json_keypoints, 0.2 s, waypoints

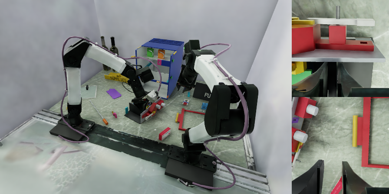R 230 -200 216, 61 21 -76, 5 -97 -22, 16. L 184 -13 58, -14 -48 -86, -96 28 0, 8. Camera -447 -266 627, 77 29 -58, 35 -94 0
{"right": {"points": [156.5, -224.9, 307.2, 229.0, -182.0, 219.8, 231.0, -217.5, 211.6]}, "left": {"points": [201.1, 44.7, 161.3, 171.0, -9.3, 57.6, 197.8, -17.2, 57.6]}}

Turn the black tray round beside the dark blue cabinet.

{"right": {"points": [156.3, -225.0, 307.0, 228.8, -182.5, 219.5, 230.7, -217.3, 211.5]}, "left": {"points": [200.5, 43.6, 168.1, 177.3, -13.0, 64.4, 196.8, -17.5, 64.4]}}
